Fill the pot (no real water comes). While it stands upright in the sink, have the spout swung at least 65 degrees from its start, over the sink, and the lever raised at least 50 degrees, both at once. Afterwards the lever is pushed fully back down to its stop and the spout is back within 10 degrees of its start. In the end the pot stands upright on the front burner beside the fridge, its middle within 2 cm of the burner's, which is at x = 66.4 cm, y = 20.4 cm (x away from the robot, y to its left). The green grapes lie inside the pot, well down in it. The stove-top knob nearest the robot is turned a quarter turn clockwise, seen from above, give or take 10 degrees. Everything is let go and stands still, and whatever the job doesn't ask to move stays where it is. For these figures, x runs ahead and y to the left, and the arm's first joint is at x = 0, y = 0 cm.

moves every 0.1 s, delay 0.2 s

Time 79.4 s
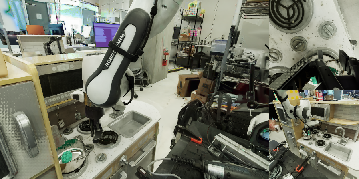C521 R460602368493600500545503411030e539456335

R510517504501471494500
R507522504501473495500
R504526504501476496500
R503526505501480497500
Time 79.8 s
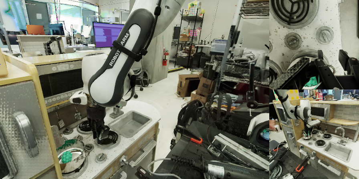C521 R463603367497600500569502428030e541456337

R502522505501486497500
R501519505501489498500
R500518505501489498500
R500518505501489498500
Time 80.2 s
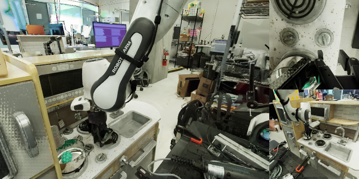C521 R464607367499600500581501441030e541459339

R500519505501488498500
R501519505501489498500
R501517505501492498500
R501514505501495498500
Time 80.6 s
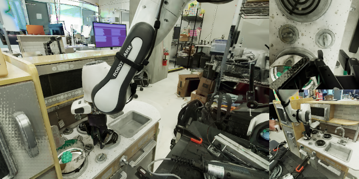C521 R463609367499600500587501450030e540462340

R501511505501497499500
R501510505
R501509505
R501509505
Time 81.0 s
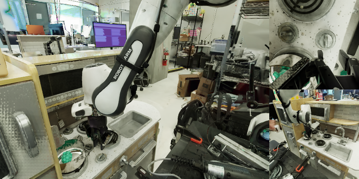C521 R463611367499600500590501456030e540463341

R500509504
R500507502
R500504501
hold
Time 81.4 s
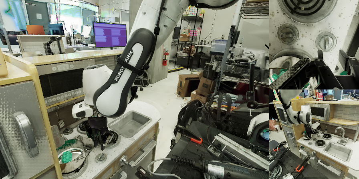C521 R464612368499600500590501457030e540464342

hold
R501498500
R501498499
R501498499
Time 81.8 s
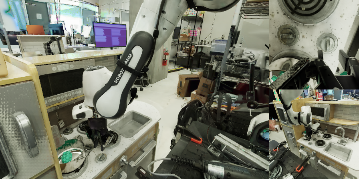C521 R463614369499600500590501457030e540466342

R501498499
R501498500
R501498500
R501498500
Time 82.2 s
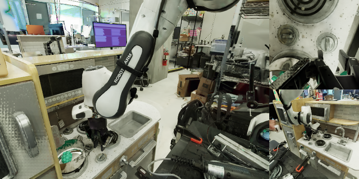C521 R463614368500600500590500457030e540466342

R501498500
R501498500
R501498500
R501498500
R501498500
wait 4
R502500499
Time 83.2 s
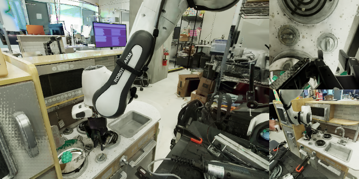C521 R463613369500600500590500457030e540466342

R502510500
R502519501500499499500
R501526502
R500532503
R497533504
R493532506
R491525506
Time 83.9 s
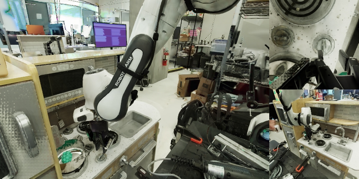C521 R466617368502600500590498457030e539468342

R490519506
R490514506501499503500
R491511506501499503500
R491510506501499503470
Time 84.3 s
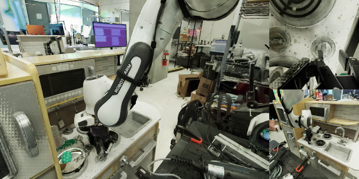C521 R466622368503600499590497458030e538471343

R492510505500500503470
R494508503500500502473
R497505501500499501482
R498502501500499501490
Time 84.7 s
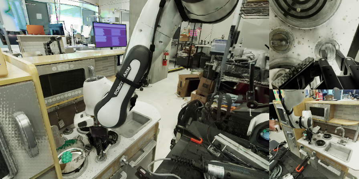C521 R464624369501600500590499457014e537473343

R499501500500499501492
R499501500500499501492
R499501500500499501492
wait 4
R499501500500507501492
R499501500500515501492
R499501500500523501492
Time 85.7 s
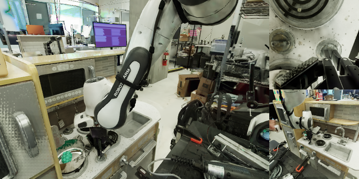C521 R464624369501600500590499457008e537474343

R499501500500527501492
R499501500500529501492
R499501500500530501492
R498501500500531501492
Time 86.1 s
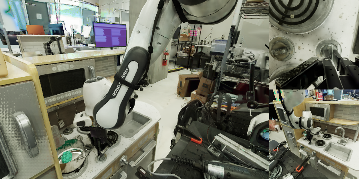C521 R464624369501600500580499440008e536474342

R498501501500531502492
R498501501501531502492
R498501501501530502492
R498501501501530502492
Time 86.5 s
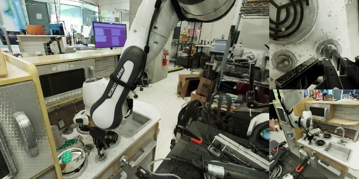C521 R464624369502600500559498420008e534473340

R498501501501530502492
R498501501501531502492
R498501501501531503492
R498501501501531503492
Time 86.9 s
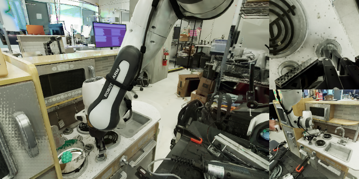C521 R464624369503600500534499406008e532473338

R498501501501531503492
R498501501501531503492
R498501502501531502492
R498501502501531502492
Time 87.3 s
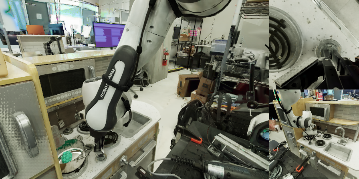C521 R464624369503600500509499400008e531472335

R498501502501531502492
R498501502501530503492
R498501502501530503492
R498501502501522503492
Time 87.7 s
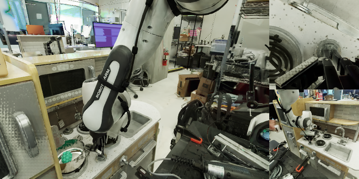C521 R464624368503600499476500403008e529472332

R498501502501514503492
R498501502501508503492
R498501502500505503492
R498501502500504503514
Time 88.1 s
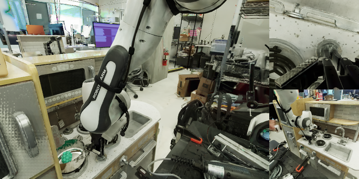C521 R464624368503600500459501409008e527472331

R498501502500504503513
R498501502500504502513
R503501499499504500505
R503500498
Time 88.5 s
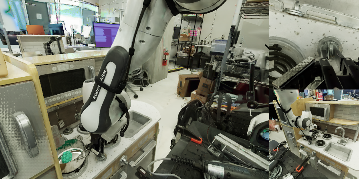C521 R463624369501600501457501410019e527472331

R502499498
R502499498
R502499498
R502499498
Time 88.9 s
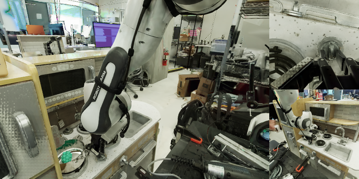C521 R463625369500600500455500411021e527472331

R502499498
R502499498
R503487499
R504475501
R506459503500499499507
R510446505499499499507
R514441505499499499511
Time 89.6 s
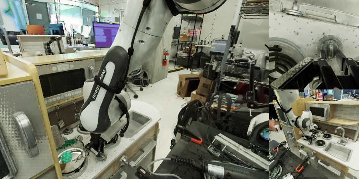C521 R463624370500600500454500411021e527472331

R518442504499499499506
R518458501
R517474498
R514487495498498498500
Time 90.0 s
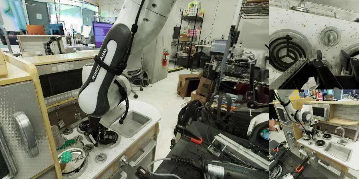C521 R462611372499600501454501411035e530463329

R512494495498498498500
R510495496498498499500
R507494498
R504494499
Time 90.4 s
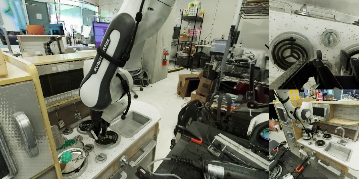C521 R464606372500600501453501412034e533458328

R501495499
R499497498
R498499498
R498501499
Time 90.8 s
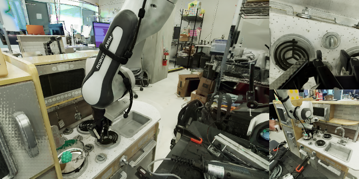C521 R467605372501600500455501411034e534456329

R499502500
R499502501
R500502501
R499502501
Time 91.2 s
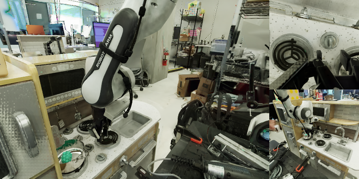C521 R466604371500600500455500411034e534456329

R499502501
R499502501
R499502501
R499502501
R499502501
R499502501
R499502501
R499502500
R499502501
R498501501
R498501501
R498500501
R498500501
R498499516503503504500
R498499531506506507500
R499499531506506507500
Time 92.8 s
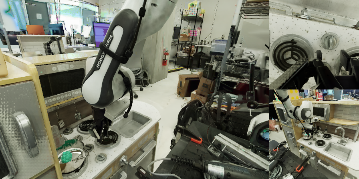C521 R467604372500600500455500411034e534456329

R501500538508508509500
R500500541509510510500
R499499542509510511500
R501499545510511511505
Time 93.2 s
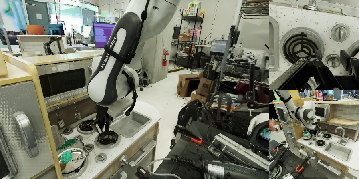C521 R466604381494600505450501414034e535457331

R501498547510512512505
R500498545510512512500
R499498546510512512500
R498498547510512513500
